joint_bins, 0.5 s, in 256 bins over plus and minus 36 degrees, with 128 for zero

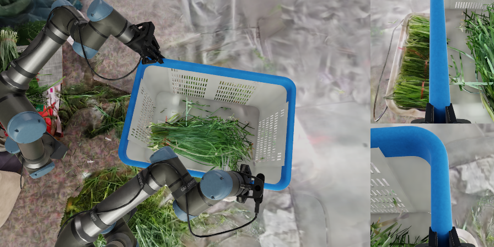R joints -106 -93 -78 -73 71 41, 520 -684 673, 31 -46 -83, -88 -48 -6, 14. L joints -101 -120 -43 -83 61 44, 710 -101 674, 25 -56 -79, -88 -47 5, 14. Camera 398 -472 1537, 17 14 -98, 61 -79 0

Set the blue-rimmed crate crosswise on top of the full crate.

128 127 130 125 127 131 155 129 128 129 127 126 128 157
